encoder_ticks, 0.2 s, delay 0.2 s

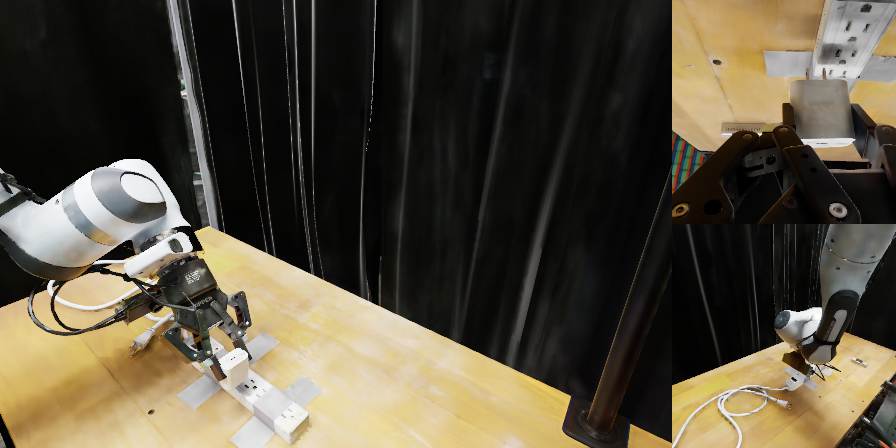R joints 52 45 -40 -126 -22 145 126, 500 -41 87, -4 -67 -74, 100 -1 -4, 42. Camera 277 -422 515, 71 56 -43, 62 -78 -1
2642,2560,1591,614,1797,3693,3485,42

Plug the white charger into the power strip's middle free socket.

2660,2598,1578,656,1789,3679,3512,2
